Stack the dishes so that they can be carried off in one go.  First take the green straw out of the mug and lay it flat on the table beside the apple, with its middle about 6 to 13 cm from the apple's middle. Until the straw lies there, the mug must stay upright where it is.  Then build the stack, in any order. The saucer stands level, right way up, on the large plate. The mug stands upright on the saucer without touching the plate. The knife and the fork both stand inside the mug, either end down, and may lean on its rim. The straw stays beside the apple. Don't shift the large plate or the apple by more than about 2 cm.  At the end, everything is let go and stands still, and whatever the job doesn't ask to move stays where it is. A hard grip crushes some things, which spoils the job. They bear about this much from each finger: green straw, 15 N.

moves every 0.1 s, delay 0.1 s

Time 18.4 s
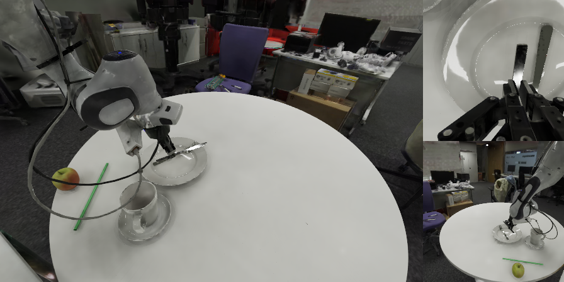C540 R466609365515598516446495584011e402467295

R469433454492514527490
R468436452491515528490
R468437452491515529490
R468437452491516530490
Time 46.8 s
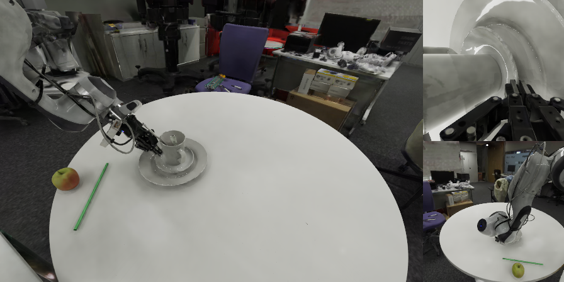C540 R453621376569568474436573524006e383488318

hold
R500499500500500501514
R501498500501500501513
R502497499501500501512
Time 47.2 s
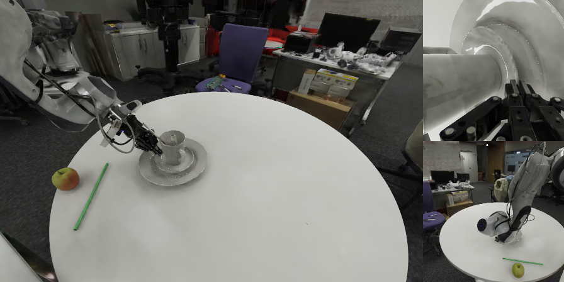C540 R453621376568568474436573523007e383488318

R503495498501500500511
R501490498
R497488499
R489478502
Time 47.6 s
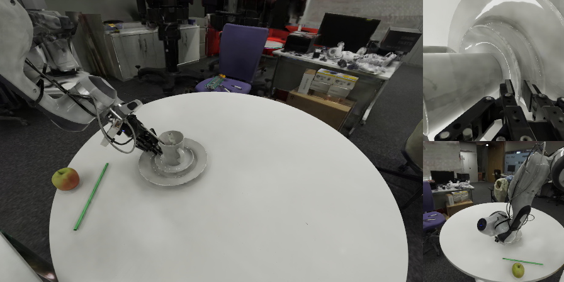C540 R453621377568569475435573523019e383488318

R481468504
R472452505
R466440505
R464434503
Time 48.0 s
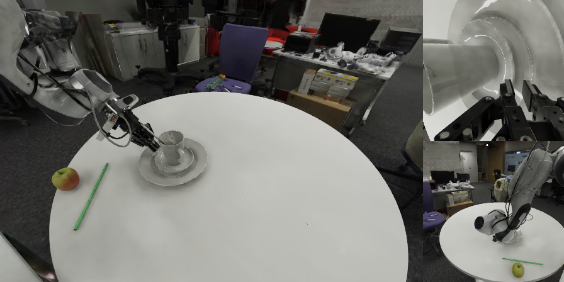C540 R447616381567570476434571524019e382485316

R465434502
R474447497499502498540
R482459493498502498540
R492474490498502498540
